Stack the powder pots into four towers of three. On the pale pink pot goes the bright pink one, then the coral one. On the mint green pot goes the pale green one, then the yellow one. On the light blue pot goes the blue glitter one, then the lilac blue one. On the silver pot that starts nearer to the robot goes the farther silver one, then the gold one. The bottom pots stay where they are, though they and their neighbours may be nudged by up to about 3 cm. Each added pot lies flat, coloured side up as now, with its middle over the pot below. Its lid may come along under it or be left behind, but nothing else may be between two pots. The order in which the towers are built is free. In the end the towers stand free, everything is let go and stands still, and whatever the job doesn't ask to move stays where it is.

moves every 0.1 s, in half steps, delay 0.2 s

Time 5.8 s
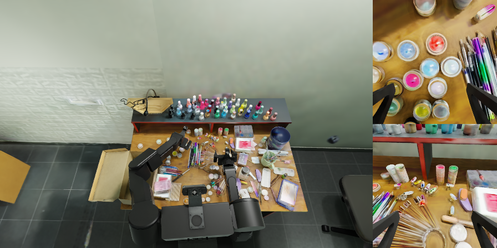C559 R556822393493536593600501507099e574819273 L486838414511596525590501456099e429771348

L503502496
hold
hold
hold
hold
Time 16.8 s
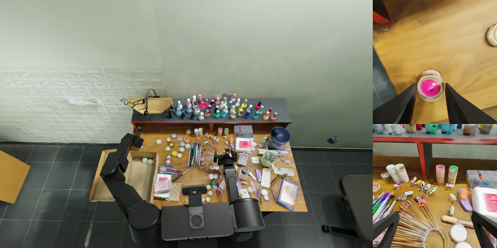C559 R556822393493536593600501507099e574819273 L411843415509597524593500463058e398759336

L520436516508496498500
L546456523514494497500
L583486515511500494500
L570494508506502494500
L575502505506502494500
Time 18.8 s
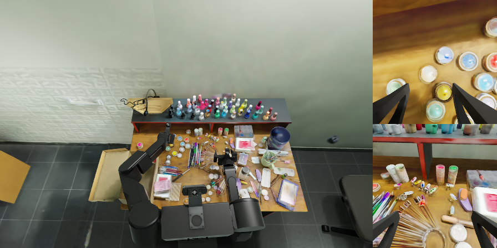C559 R556822393493536593600501507099e574819273 L467837424507588547598503481059e420771344

L576512507504494495500
L568514509505492497500
L562512510505492497500
L541510505503496496500
L531510506502494499500
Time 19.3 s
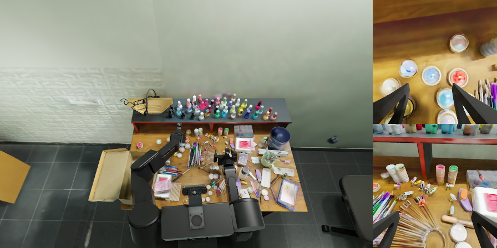C559 R556822393493536593600501507099e574819273 L488838427507584553599501485059e434775348

L520512508502492499500
L531512504
L530510502501498497500
L521510505502496499500
L511508503
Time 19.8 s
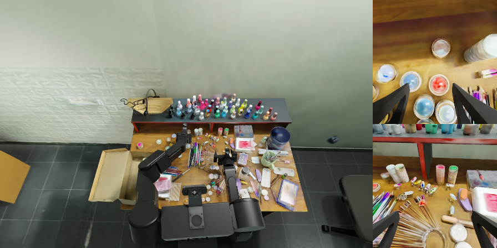C559 R556822393493536593600501507099e574819273 L494840428507583555599501487059e441776349

L505512502
L501514502
L497520499
L499520498
L500514500
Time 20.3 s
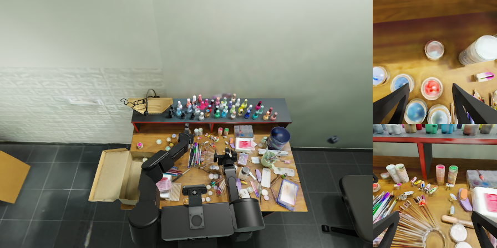C559 R556822393493536593600501507099e574819273 L495842428505583556599502488059e445777349

L500506500
hold
hold
hold
L503506501501498497486
L503514501501498497486
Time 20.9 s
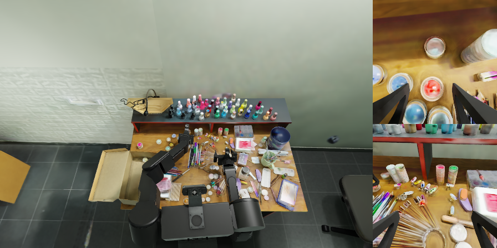C559 R556822393493536593600501507099e574819273 L495844428505583556599501488055e446778349

L503518496497498499493
L499518498
L500516500
L499514498
L499510498
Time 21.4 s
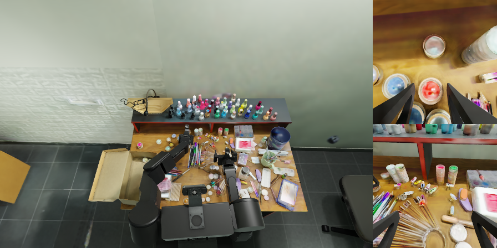C559 R556822393493536593600501507099e574819273 L496847428505583556599501489044e447779348

L500504500
hold
hold
hold
L502500499500500500476
L502500499500500500476
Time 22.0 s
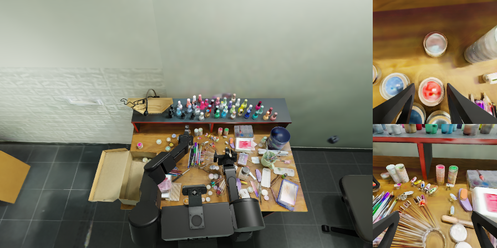C559 R556822393493536593600501507099e574819273 L496848428505583556599501489044e448779348

L502500499500500500488
L502500499500500500488
L500500500500500500488
L495498503
L488494504
L484466508
L481436515
L468434513504492500490
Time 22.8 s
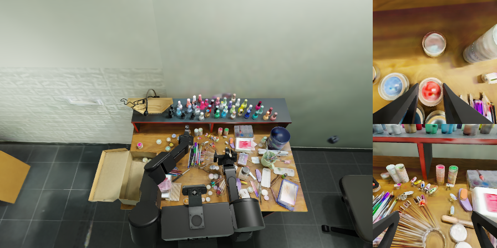C559 R556822393493536593600501507099e574819273 L496847426506585553599500489033e446779348

L447440510507482501490
L433456497504476500490
L425462495504474498490
L432470496502480499490
L429480490500478500490
